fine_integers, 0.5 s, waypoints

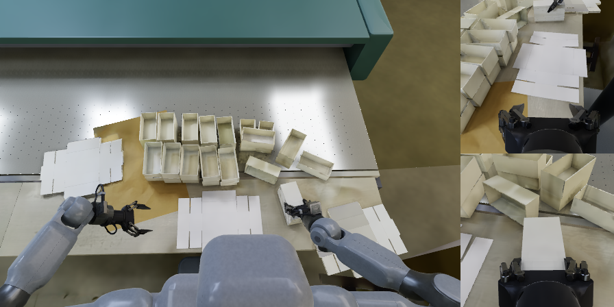R 413 -299 57, 61 14 -78, 22 -98 0, 70. L 321 289 136, 13 -66 -74, -98 -20 1, 88. Camera 21 2 1242, 47 -3 -88, -2 -100 2
41264,-29888,5661,-28760,-3242,-10189,6959,32058,28877,13558,19852,-16254,7611,8814

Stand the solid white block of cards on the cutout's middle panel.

41830,-29777,6440,-28630,-3234,-10545,2962,32050,28904,13558,19852,-16264,7618,8937
